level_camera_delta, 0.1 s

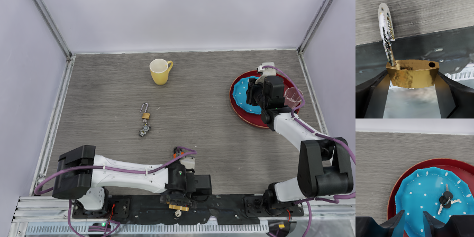R 270 829 587, -9 46 88, 100 1 10, 30. L -18 896 184, 5 98 19, 99 -1 -17, 67. Camera 954, -2 87 49, 100 3 0

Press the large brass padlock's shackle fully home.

R471479491510491504499 L501471523522506496459
